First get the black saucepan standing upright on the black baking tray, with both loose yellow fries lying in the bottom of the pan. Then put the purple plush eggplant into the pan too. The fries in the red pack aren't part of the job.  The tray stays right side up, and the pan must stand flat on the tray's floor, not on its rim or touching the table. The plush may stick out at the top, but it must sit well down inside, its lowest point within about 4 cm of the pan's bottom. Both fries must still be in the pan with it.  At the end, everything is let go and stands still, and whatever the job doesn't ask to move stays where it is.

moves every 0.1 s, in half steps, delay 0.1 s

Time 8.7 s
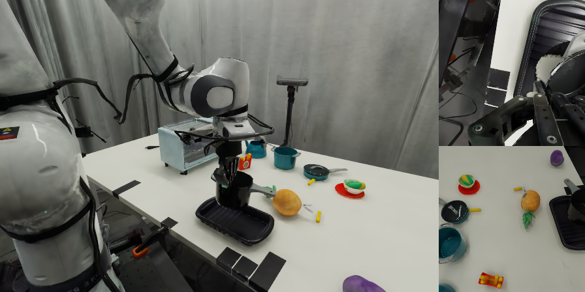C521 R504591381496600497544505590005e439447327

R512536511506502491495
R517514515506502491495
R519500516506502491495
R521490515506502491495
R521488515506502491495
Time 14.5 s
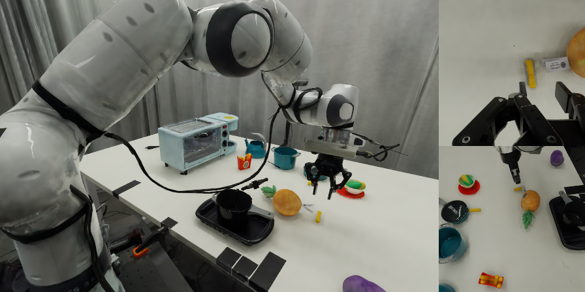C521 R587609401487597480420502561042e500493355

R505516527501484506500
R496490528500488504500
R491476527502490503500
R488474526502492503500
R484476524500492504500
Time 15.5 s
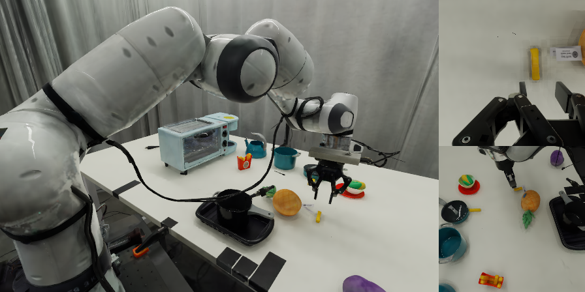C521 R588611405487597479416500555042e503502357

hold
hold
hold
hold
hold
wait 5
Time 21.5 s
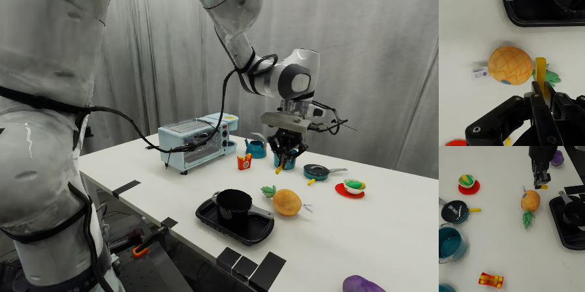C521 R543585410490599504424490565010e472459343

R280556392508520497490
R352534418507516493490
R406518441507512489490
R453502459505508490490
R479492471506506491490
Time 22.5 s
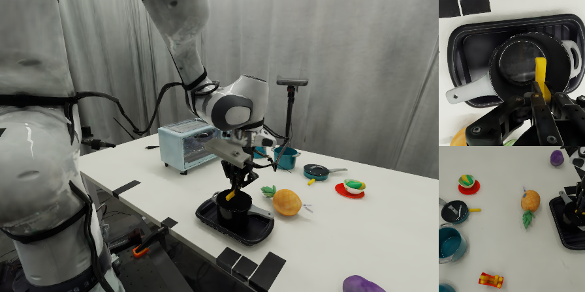C521 R513597398489599507430487570010e455451337

R500484486
R502490492
R502496496
hold
R502504503
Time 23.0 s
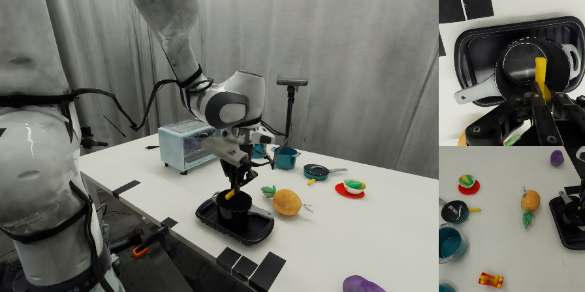C521 R512594395492599508431488571010e452450335

R502504503
R502504503
R502504503
R502504503
R502504503
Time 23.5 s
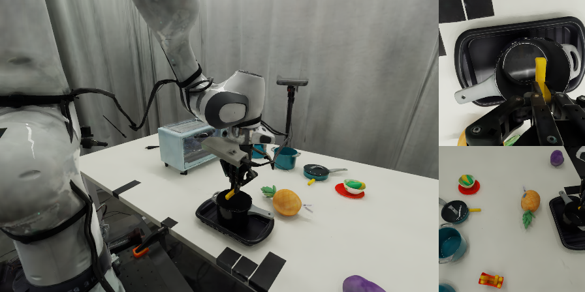C521 R512594395492599508430488571010e452450335

R502504503
R502504503
R502504503
R503502505
R505500504
R505500504
hold
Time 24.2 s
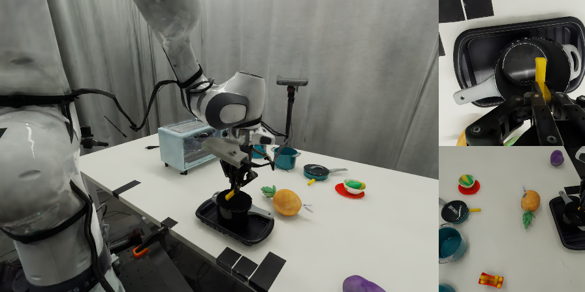C521 R513595396492599508430488571010e452450336

hold
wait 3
R497522502
R495546503
R492572505
R490592506
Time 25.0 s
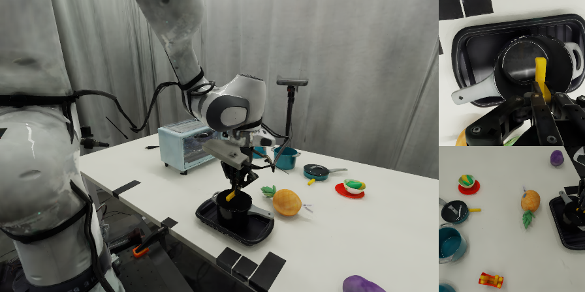C521 R513599397492599509430488571010e456452338

R489590505
R490582504
R495562503
R498544504
R502524503
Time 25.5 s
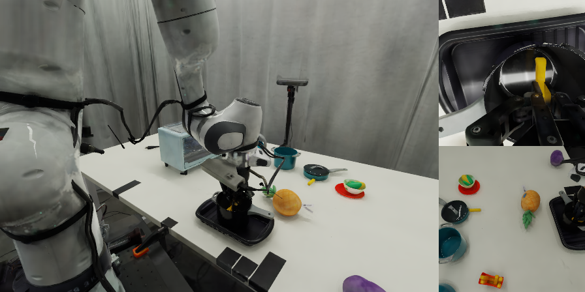C521 R511613397491599509431487571010e466456343

R502510503
R504502502499498498514
R504500502499498498512
R503500501499498498512
hold
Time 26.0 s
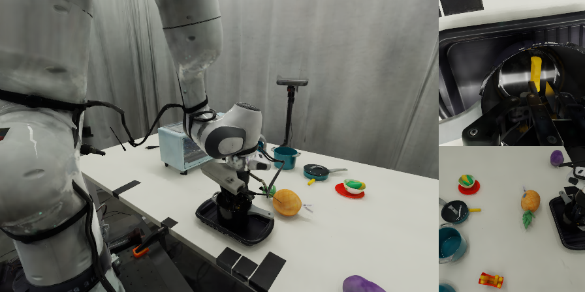C521 R511614398491599509431487571022e468457344

R504468495
R507434493
R532388502501502494500
R552350508504502491500
R588346528506502487500
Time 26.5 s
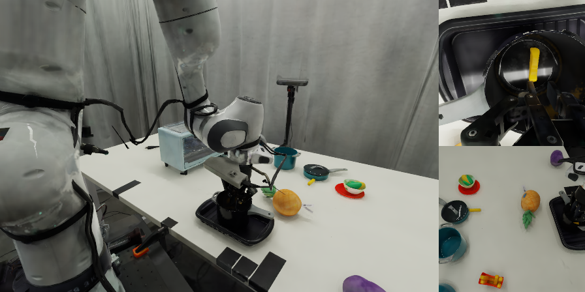C521 R516605400494599511429488570022e464455342

R613360545508504483500
R635398562510504482520
R647432573510504482520
R654468585510506482517
R662492597512506481507
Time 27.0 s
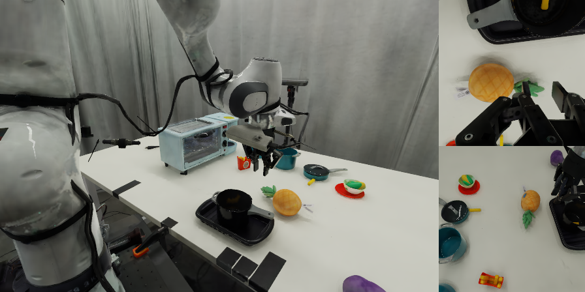C521 R540583412509598518428493569042e462454340

R668514607513506480500
R671530615515506479500
R668546619515506479500
R666556623515506479500
R660576624514504482500
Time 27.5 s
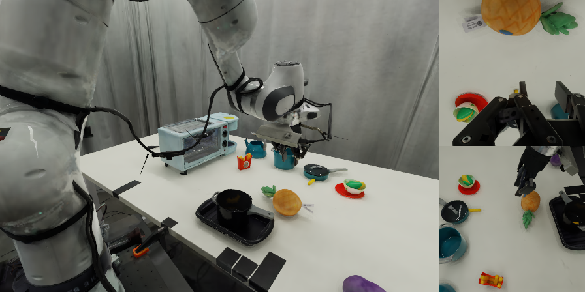C521 R570586429524594526428498570041e479467349

R656590622513504483500
R634610610510504486500
R615624598508506490500
R585608576506504494500
R564586561505504497500
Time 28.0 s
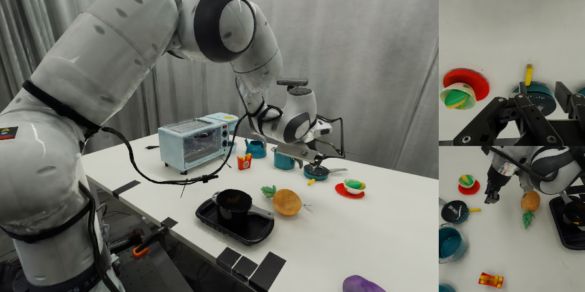C521 R591605446531590530428501570041e493489361

R543548542505504497500
R531516528503504498500
R521498518503504498500
R512492511
R507492507
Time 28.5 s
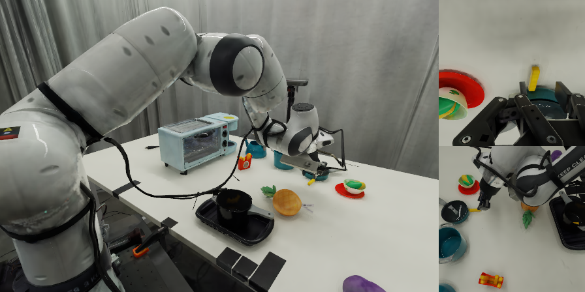C521 R596612450532589532428501570041e498500365

R504496507
R502498503
hold
hold
hold
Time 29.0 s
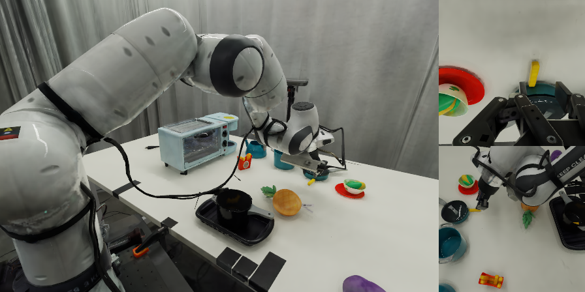C521 R596611451533589532430500571041e498501365

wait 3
R498518501
R499534503
R504548507500502500500
R508554509
R512546511
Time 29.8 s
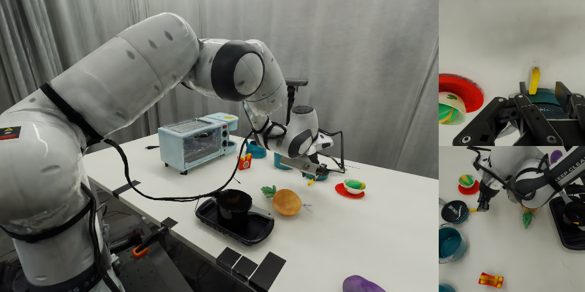C521 R596617451532590531430500571041e498504366

R516536514
R516524514
R515516512
R512508509
R509502506
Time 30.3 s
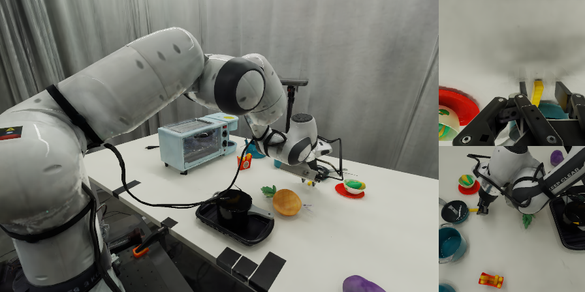C521 R597622452532590531430500572041e499510367

R507500503
R504498502
R503500501500500500460
R503500501500500500460
R503500501500500500461
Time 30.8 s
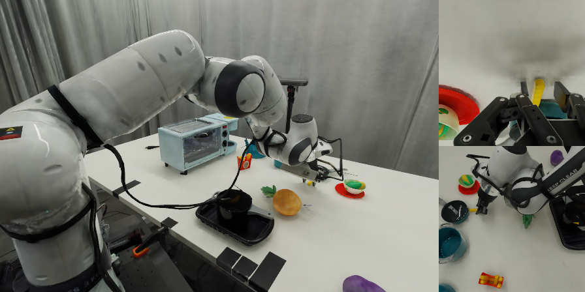C521 R598622453532589531430500572029e499511367

R500502500500500500471
R500502500500500500482
R499500498500500500490
R499500498500500500490
R499500498500500500490
R488472489
R477444479
R453398459497500502490
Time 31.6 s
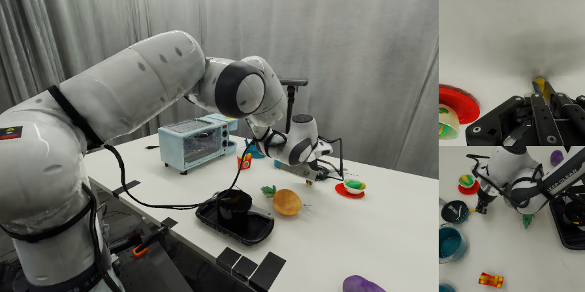C521 R598621453533589532430500572010e498507367

R428360437493500504490
R393344411487502510490
R361344391482502513490
R329366373476502518490
R309386364474500519490
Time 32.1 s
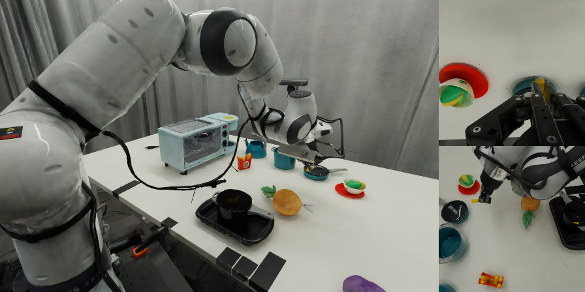C521 R588598445531591527431502572010e490486362

R296408358472500520490
R291424357472502520490
R290440355471502518490
R289450358473502517490
R290464360475500516490
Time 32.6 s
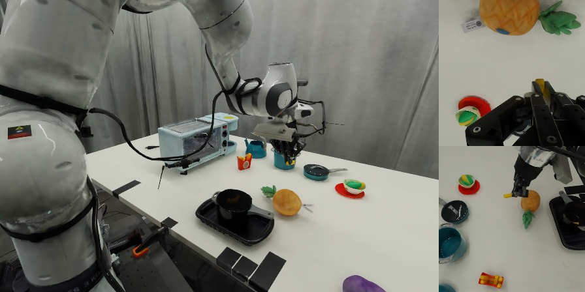C521 R558585425520597510431507572010e471462351

R292476363475500516490
R295492364478500514490
R300506368480500513490
R321530378483498511490
R340548390486498508490
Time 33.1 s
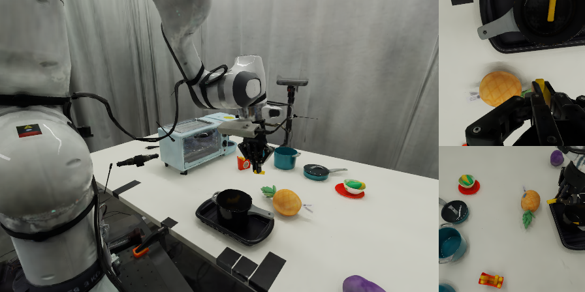C521 R526586405511599495431511571010e455452340

R385554418492498505490
R425552443
R458532470
R475516483
R483504492
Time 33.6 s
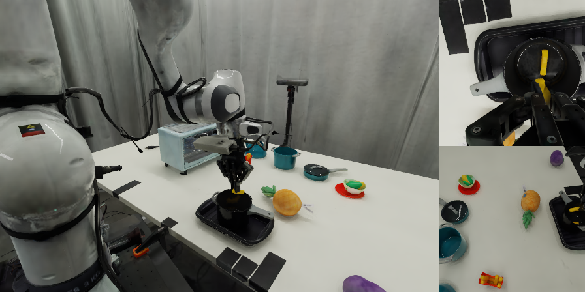C521 R513594395508599490431513571010e451450337

R487502494
R487500494
R487500494
R489500493
R491498494
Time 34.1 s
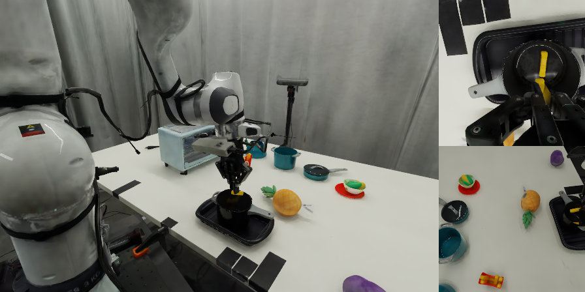C521 R512595395508599491430512571010e450450336

R494494494
R500492496
R501494497
R502496499
hold
